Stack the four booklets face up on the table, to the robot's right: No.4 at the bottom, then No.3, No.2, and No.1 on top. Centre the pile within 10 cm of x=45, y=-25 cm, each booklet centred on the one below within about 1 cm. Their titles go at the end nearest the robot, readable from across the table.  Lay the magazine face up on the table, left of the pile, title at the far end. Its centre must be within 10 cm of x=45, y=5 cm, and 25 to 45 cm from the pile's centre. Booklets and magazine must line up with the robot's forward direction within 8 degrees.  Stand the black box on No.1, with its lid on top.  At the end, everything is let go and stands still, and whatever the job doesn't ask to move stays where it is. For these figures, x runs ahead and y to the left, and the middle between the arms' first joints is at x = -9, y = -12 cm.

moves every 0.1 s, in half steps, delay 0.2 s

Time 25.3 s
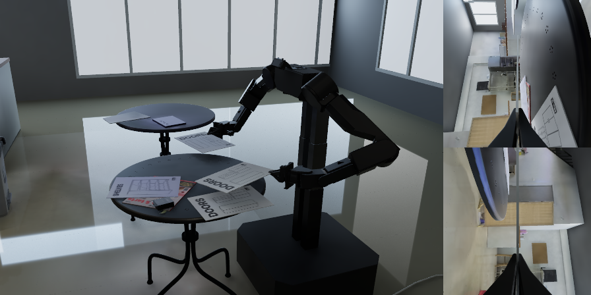C520 R480685806440500420499400501002e547626859 L550679656424511564508599493001e655640623

R490490516 L468522362484530492500
R488490515 L476530394489516494500
R488490515 L478532414491500495500
R491494514 L495524454498498495500
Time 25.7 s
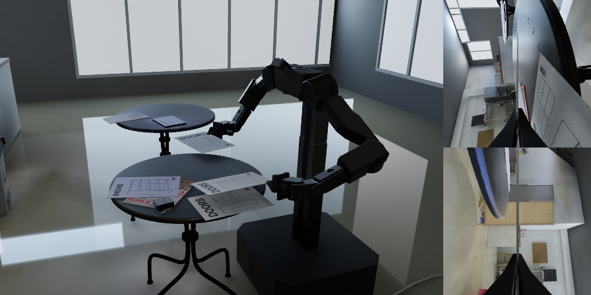C520 R480685806440500420500400501002e547626859 L544680633444518581507598483001e640637611

R497500508 L496512475
L496502488
L497502490
L497500490
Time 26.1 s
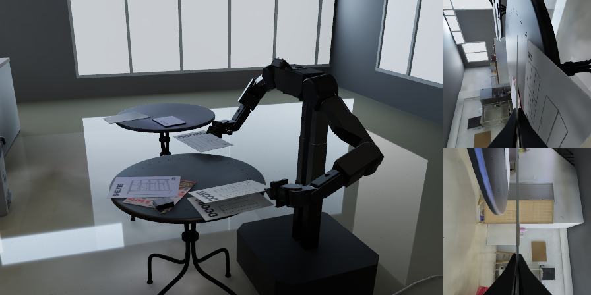C520 R479684808439500421500400500002e546625860 L543683626445522581509598480001e635638609

L498502489
L497500490
L498500495
L499500497
hold
